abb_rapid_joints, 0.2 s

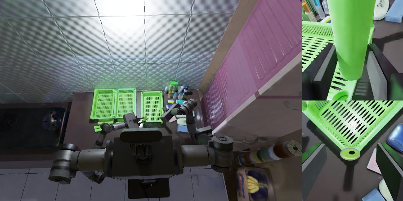R joints 130 -88 -105 -118 31 129 -6, 369 -153 235, 34 29 -90, 69 -73 2, 42. L joints -76 -95 120 -117 146 -58 -122, 354 8 154, 35 -84 -42, -94 -32 -14, 23. Camera -132 -33 1419, 46 -2 -89, -4 -100 0
T_ROB_R: MoveAbsJ [130.5,-87.9,-104.6,-118.3,30.8,128.6,-6.2], vmax, fine, tool0;
T_ROB_R: g_MoveTo 42.0;
T_ROB_L: MoveAbsJ [-75.7,-94.7,119.7,-116.6,145.6,-57.8,-121.7], vmax, fine, tool0;
T_ROB_L: g_MoveTo 23.0;

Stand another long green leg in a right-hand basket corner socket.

T_ROB_R: g_MoveTo 41.8;
T_ROB_L: MoveAbsJ [-72.0,-96.0,118.7,-117.0,144.9,-52.3,-127.3], vmax, fine, tool0;
T_ROB_L: g_MoveTo 20.3;
